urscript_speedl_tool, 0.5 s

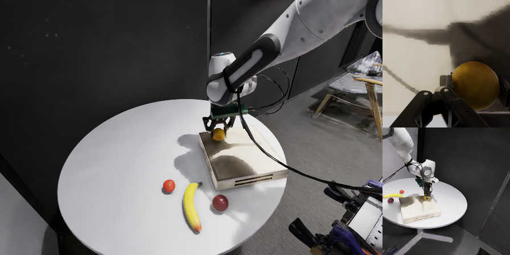R 100 506 669, 1 100 0, -98 1 -18, 56. Camera 585, -2 57 82, 100 4 0

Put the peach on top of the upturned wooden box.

speedl(in_tool([0.000, 0.000, 0.007, 0.00, 0.00, 0.00]), a=5)
rq_move(208)
